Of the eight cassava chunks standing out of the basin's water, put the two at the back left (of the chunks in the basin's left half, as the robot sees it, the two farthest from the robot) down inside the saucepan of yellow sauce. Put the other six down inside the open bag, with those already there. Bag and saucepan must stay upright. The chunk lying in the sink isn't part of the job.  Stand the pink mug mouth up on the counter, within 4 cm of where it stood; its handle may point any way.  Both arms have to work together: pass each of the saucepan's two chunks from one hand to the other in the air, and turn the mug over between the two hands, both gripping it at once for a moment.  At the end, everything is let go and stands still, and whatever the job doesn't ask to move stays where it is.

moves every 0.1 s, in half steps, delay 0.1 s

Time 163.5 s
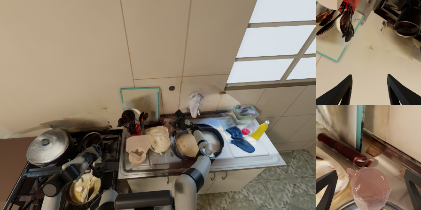C545 R527744449433542561566498575089e559687337 L416677346497563578417542463047e390707252

R500506500
R500508500
R500506500
R500504500
hold
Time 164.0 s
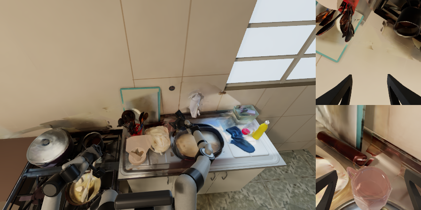C545 R527745449433542561566498575089e558688337 L416677346497563578417542463047e390707252

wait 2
R498520502
R496536504
R492534499
R488530497496498502500
R494520504
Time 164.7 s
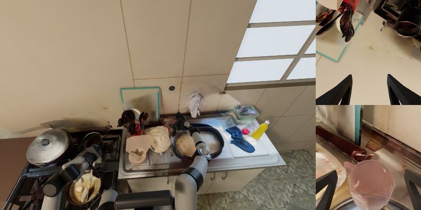C545 R527751449433543560566498575089e555691338 L416677346497563578417542463047e390707252

R496520504
R490522499
R490520499
R496516500
R496514500
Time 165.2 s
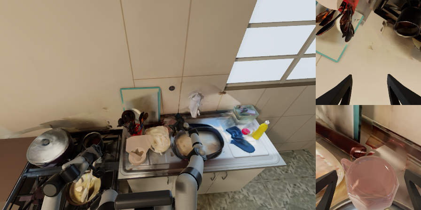C545 R526755450433543560566499575089e550693341 L416677346497563578417542463047e390707252

R496516500500500502500
R496514500
R496510498
R496506498
hold
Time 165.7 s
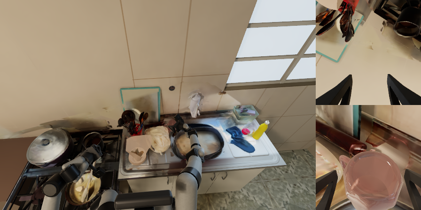C545 R526758450432542560566499575089e548696341 L416677346497563578417542463047e390707252

hold
hold
R500500500498500500460
R500500500498500500460
R500500500500500500460
R500500500500500500460
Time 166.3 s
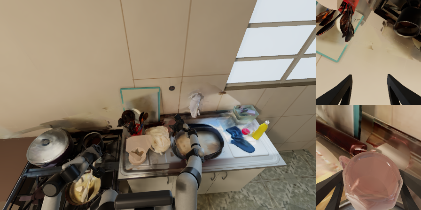C545 R525758450432542560566499575069e548696341 L416677346497563578417542463047e390707252

R500500500500500500460
R500500500500500500460
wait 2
R504474504 L510500507508506503500
R509448509 L519498511514514505500
R510426507500510500490 L525498516516520505500
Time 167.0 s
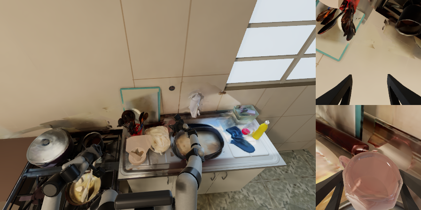C545 R525757449431544558565501576069e551692340 L417676347499559581415542468047e390707253

R508406505504520500490 L527498518516520505500
R510400505506526498490 L525498518516518505500
R514402497506526498490 L527498516516520505500
R509412489504526498490 L527498516516520505500
R503422482502524498490 L527498516516520505500
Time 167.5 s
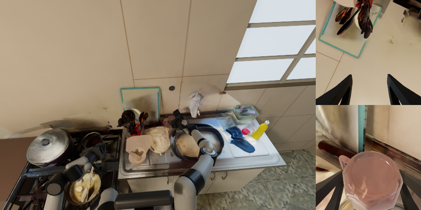C545 R522738446440543568576501565069e562679334 L423675352512547587410542489047e391709253

R501424478504516498490 L527498516518520505500e500498494
R502422476504506498490 L527498516518520505500e501494490
R500420476 L527504516514518505500
R500420476504500498490 L531506518512520505500
R494422470504494498490 L531500516516520505500
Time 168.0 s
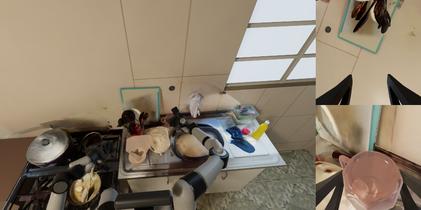C545 R519724439442543569577501563069e570668328 L429674356523535591408539508047e391710253

R494424468502492500490 L529500516516520505500
R492426467502490500490e524464468 L527504516514520505500
R484426465502488500490e520468469 L529504518514520505500
R482426465504486502490 L529502518514520505500
R480428465502484500490 L531506516514520505500
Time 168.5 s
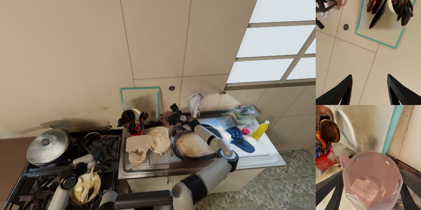C545 R515709430436543564571500570069e574659321 L435673360537523590410532529047e389706252

R478426464502484500490 L531502516514520505500
R474426464502484502490 L531506516514520505500
R469428462504480502490 L531502516514520505500
R469430462504480502490 L531504516514522505500
R465430462502478502490 L531502516514522505500
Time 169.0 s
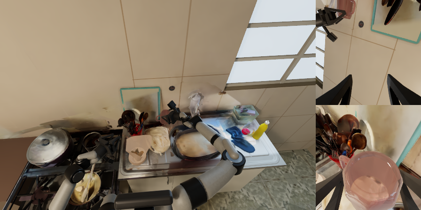C545 R508695421427543553559500581069e576652315 L442672364551513585415522548047e387701254

R461432461502476502490 L531500518516520505500
R458432463504476502490 L535498520516520505500
R458438463504476500490 L535500520516520505500
R457440461504476500490 L542498525516522505500
R455440461502474500490 L544494533518520505500
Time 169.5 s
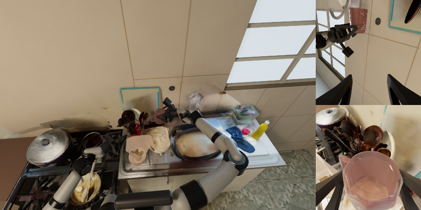C545 R498680410417542535539501592069e575647313 L451673370567504574426510566047e383695262

R454446463502474500490 L548496531516520507500
R471462480504484500490 L531498516508512505500
R481470485504490500490 L525498518504506502500
R483474485502490500490 L524496524504504500500
R481468485502488500490 L528500524
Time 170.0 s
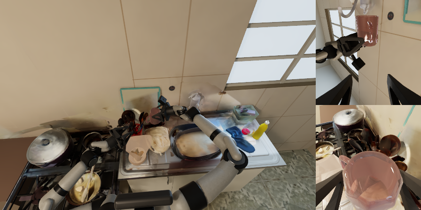C545 R491674404412542523526501597069e574645313 L459672375574501568432503574047e380688271

R479470487502490500490 L523500520504502502500
R485476489502492500490 L515498517
R489480491502494502490 L511498517502502500500
R490480493504496502490 L509496513
R490480493504496500490 L509498513
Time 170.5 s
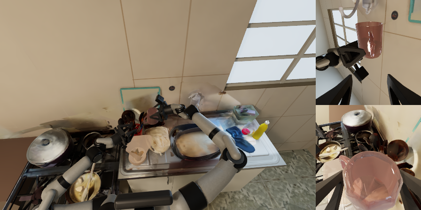C545 R488670402411542517519501598069e573644314 L464673379576500566434501576047e380683278

R491478491502494500490 L509498511502500500500
R487476491502494500490 L509498513
R492482495 L505498510
R498488500 L499498508
R500490500 L496496506
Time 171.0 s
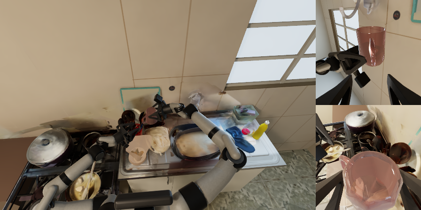C545 R486668400410542514516501599069e572643314 L467673380576500565435501576047e380681281

R500490500 L496496504
R498490500 L498496504
R498488500 L498498504
R500490500 L498498504
R500494500
hold
